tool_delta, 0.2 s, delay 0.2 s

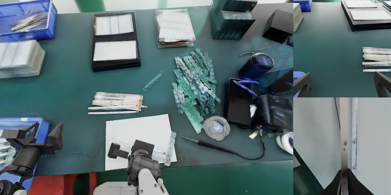R -28 573 33, -11 96 25, 29 -21 93, 8. L -347 490 117, 3 35 94, 100 -3 -2, 89. Camera 624, 0 91 42, 100 0 0

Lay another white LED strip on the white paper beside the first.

R500498500500500500496 L498498501
